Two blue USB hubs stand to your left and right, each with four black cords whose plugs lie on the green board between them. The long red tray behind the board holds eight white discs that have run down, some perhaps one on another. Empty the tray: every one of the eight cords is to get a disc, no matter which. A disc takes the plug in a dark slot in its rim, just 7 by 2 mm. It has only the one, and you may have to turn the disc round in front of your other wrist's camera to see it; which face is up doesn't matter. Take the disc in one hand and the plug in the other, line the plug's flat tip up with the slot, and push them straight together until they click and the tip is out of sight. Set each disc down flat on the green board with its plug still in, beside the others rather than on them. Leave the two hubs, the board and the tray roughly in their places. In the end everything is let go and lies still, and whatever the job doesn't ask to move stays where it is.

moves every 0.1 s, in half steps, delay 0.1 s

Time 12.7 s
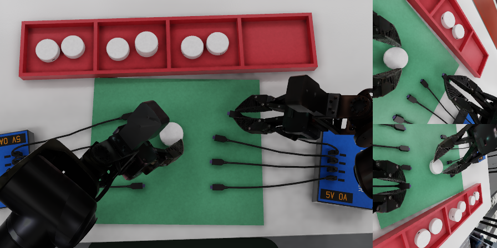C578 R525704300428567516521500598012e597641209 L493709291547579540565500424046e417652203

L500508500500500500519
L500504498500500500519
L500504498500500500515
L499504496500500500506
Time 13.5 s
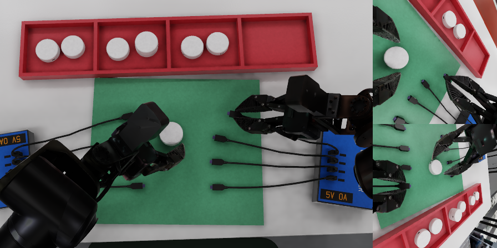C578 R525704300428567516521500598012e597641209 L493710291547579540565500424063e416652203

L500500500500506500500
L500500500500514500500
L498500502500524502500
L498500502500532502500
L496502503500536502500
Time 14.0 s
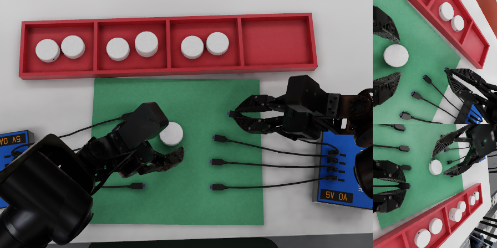C578 R525704300428567516521500598012e597641209 L494710290552579533554499416063e413649206

L494502503502536502500
L494502503502536502500
L494504503500534502500
L494504503500534502500
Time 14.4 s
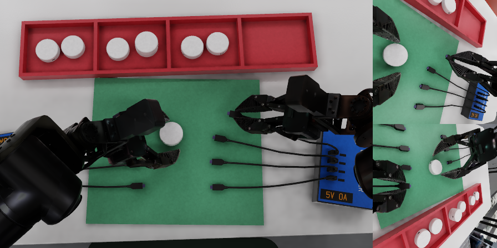C578 R525704300428567516521500598012e597641209 L494711290559578518530500405063e407642213

L494502503500534502500
L492502503500534502500
L495502505500534502500
L499502504500528500500
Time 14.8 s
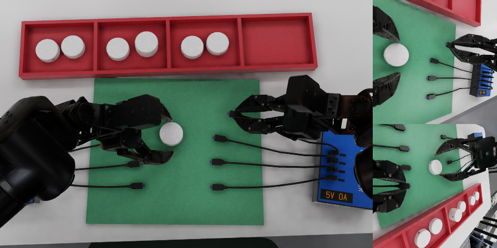C578 R525704300428567516521500598012e597641209 L494711289562579503505500400063e407638219

L501500506502520500500
L499500504500508500471
L500500502500502500471
L502500502500500500477
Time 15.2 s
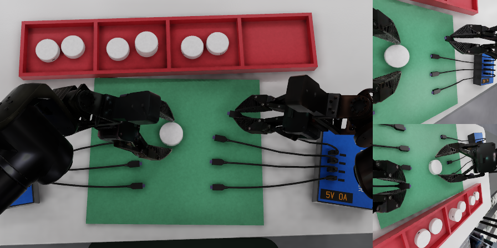C578 R525704300428567516521500598012e597641209 L493711289562579496493500400048e409636222

L502500500500500500486
L502498500500500500486
L502498500500500500486
L500490502
L500480502
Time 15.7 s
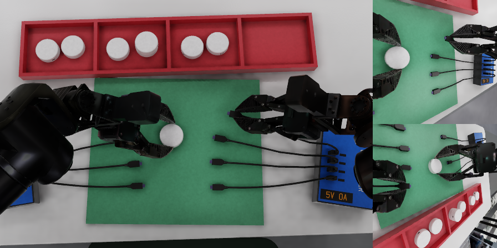C578 R525704300428567516521500598012e597641209 L493711289561579496493500400048e409636222

L507470507500494500490
L512466515500490500490
L524472527502490498490
L531482536502488498490
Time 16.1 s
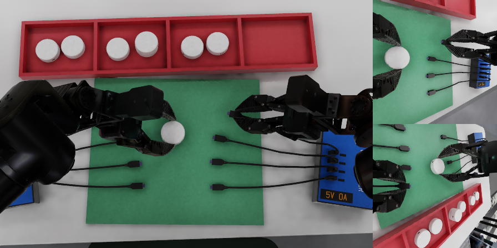C578 R525704300428567516521500598012e597641209 L496706292561579499498500400048e410635224

L533490536500488500490
L531492534500488500490
L529490535502488500490
L527492533502488500490
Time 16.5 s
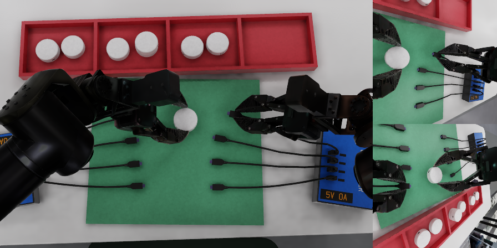C578 R525704300428567516521500598012e597641209 L502705298561579504507500400048e416636227

L524492531500488498490
L522492529500486498490
L519494524500486500490
L522494517500488500490
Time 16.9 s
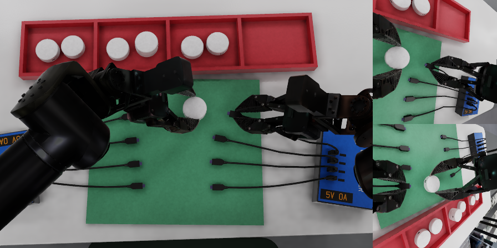C578 R525704300428567516521500598012e597641209 L506705304560579510516500401048e421636229

L515494508500494498490
R498500498500506502490 L514496502500494498490
R498500498500510502490 L514500500500490500490
R499502496498510500490 L517498494500494498490
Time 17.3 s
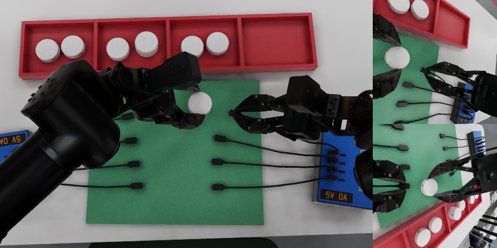C578 R525704300428567518524500597012e597641208 L508705305559579513521500402048e423637229

R500500498498512500490 L517496492500494498490
R500500498500514500490 L514498496500490500490
R499500496500510500490 L517498494500494498490
R497500496 L513498494500496498490
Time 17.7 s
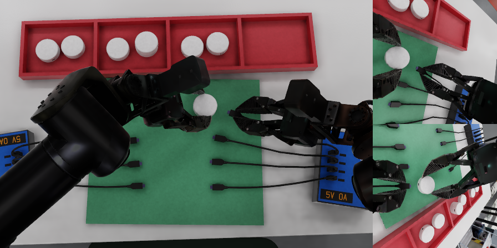C578 R524704300430567524533500594012e598643205 L512705304559579517527500404048e425639228

L510500497500494498490
L510496497
L506498497
hold
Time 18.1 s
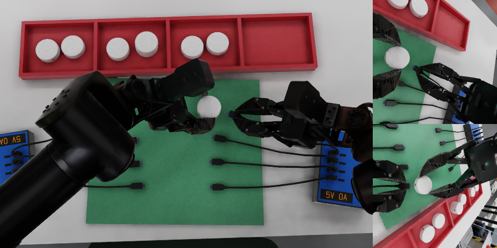C578 R524704300430567524533500594012e598643204 L513705303559579518529500404048e426640227

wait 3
R496502499
R492502499500504500490
R490502497
R489502495500504500490
R492500499
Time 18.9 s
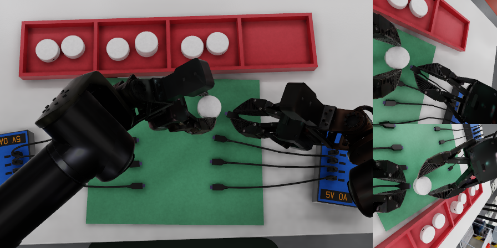C578 R523704299431567527536500593012e597644204 L513705304559579518529500404048e426640227

R490500499
R492500503
R492500503
R494500503
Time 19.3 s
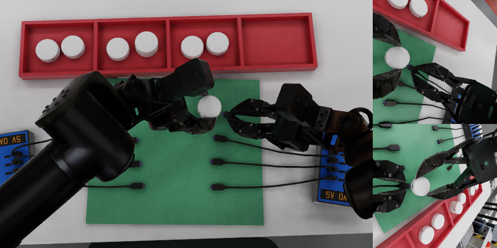C578 R522704299431567527536500593012e596644204 L513705304559579518529500404048e426640227

R494500503
R491500505
R487500506
R486498504
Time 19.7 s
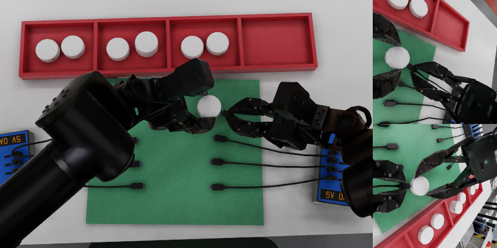C578 R521704300431567527537500593012e596644204 L512705304559579518530500405048e426640227

R484498502 L502498498
R482498504 L504498497
R480498505 L505498495
R486498502 L505498495
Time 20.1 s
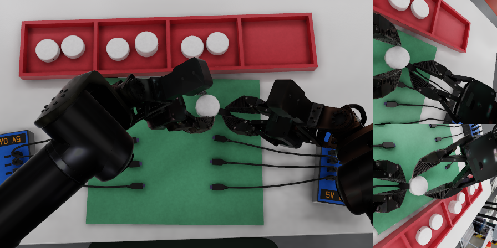C578 R519704301431567527537500593012e594645205 L512705304558579519530500405048e426640227

R490498501 L505498495
R490498501 L507496495
R492498499 L507496495
R492498499 L507496495
R492496499 L507496495
R492496499 L509496495
R492498499 L509496495
R496498499502498502519 L507496495
R501496496502498502519 L507496495
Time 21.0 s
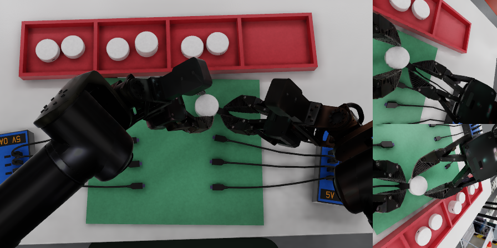C578 R518705301431567527537500593013e594645206 L511705304558579519530500405048e426640227

R505498495500498500516 L507496495
R512500496500500500507
R512490496 L496502501
R511484494
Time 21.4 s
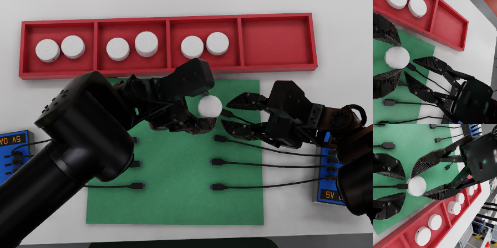C578 R519704300431567527536500593029e595644205 L513704303559578518529500404048e426640227

R521472491 L506504511500502502490
R529466488 L515506522500506502490
R531472490 L523510535500510500490
R523480491 L524516543502512500490
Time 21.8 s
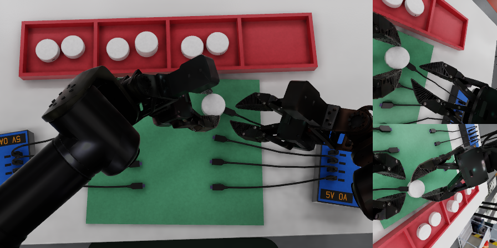C578 R524698299430566527536500593029e599643203 L516706306560578515525499403048e430638230

R511492507498502498531 L512524531500510502490
R499500522498502498531 L502528516500508502490
R488500544500504498523 L497524508
R485504556499506496509 L497516504e501490508
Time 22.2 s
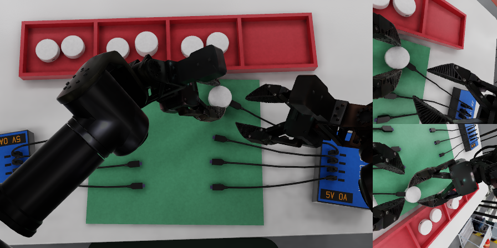C578 R525697301432568528538500593054e599642205 L518710310561579512519500402049e436636233

R484500561499508496500 L498504502500500500514e497488508
R486500560497508496500 L495500505500500502511
R485502556497508496500 L495500507500500502509
R487502554499508496500 L497500504
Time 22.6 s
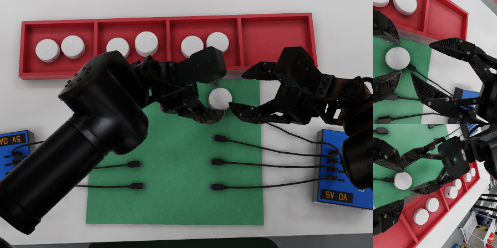C578 R522698314436570531544500590059e591641215 L518711310560579511519500402058e435634234

R487502552499508496500 L496484503
R488502550497508496500 L494472501
R488500548497508496500 L476458499502498498500
R490500546497508494500 L459452497501498496500
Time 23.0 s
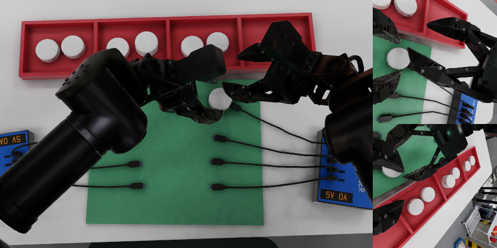C578 R520699323439572533548500588059e584640222 L517708310560579511519500402059e433634234

R489500542497506494500 L443470493501498496474
R489500540497506496500 L438490486501500496474
R493502537497508496500 L433504483499498496480e436500474
R493502535497508496500 L436504486499498494492
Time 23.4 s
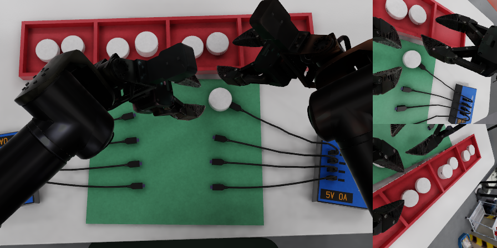C578 R518699332443575535553501585059e576636229 L504703307563577513520500402035e420634230

R492500533499508496500 L438504488
R494500531499508496500 L440506486501498496500
R493500527497508496500 L446502487
R495500525497508496500 L444506489501498496500
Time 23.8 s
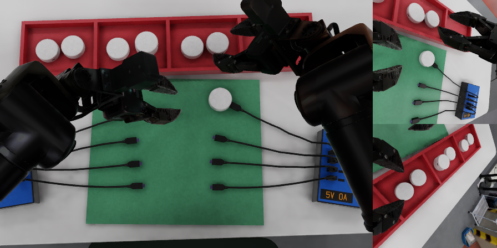C578 R517699337447576537558500582059e571633233 L494704305565575514520500402033e411634225

R495500523497508496500 L450502490
R496502519497508496500e483472522 L448504489499498496500
R496498515497506496500e490476519 L454502490501498494500
R504498512497504494500 L455504492
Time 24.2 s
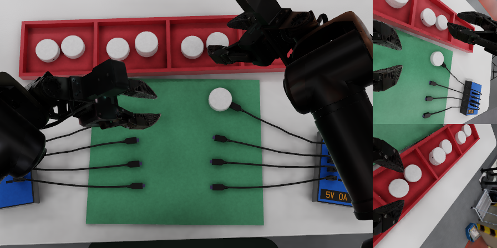C578 R515700341451578539562501578059e567630237 L484704303567573515521500402033e404633220

R501498508 L459504491499498496500
L463500493
L463504493501498496500
L465504495
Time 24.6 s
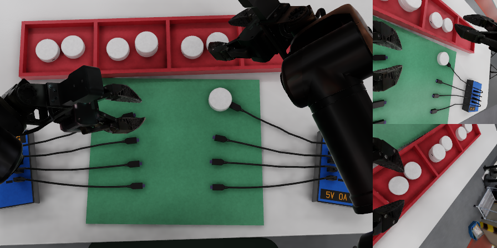C578 R516700343452579539564501577059e565627239 L476705301569570516521501402033e399633216

L475504497500496498500
Re512492502 L482500498
Re513492504 L482500498499498496500
R508502503 L482500498
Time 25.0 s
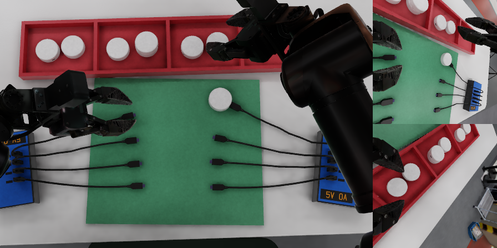C578 R515699343452579538563501577059e566627239 L473705300570569517523500403033e396632214

R502502500 L480504499500498498500
R496502497 L482502498
R497500496 L482502498502498498500
L484500500
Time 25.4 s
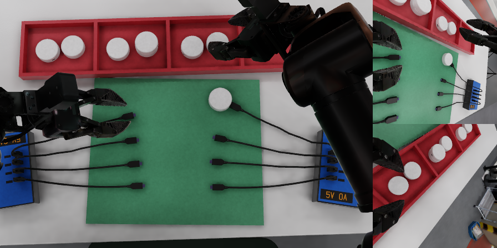C578 R515700343452579539563500577059e566626239 L470705300571568517523500403033e395632212

L484502500500498498500
L490500501
L492502501
L496500501
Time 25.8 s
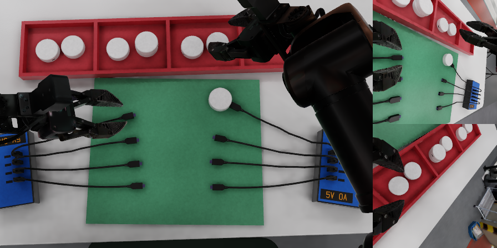C578 R516700342452579539563500577059e567626239 L468706299572567518524500403033e394632211

L496500503
L496500503
L496500503
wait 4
L502502500
L504506501
L504512501500498500500
